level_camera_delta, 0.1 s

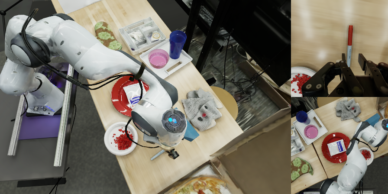R 76 853 187, 0 100 1, 57 1 -82, 35. Camera 915, -1 89 45, 100 1 0

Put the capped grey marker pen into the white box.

R500529498500500501501
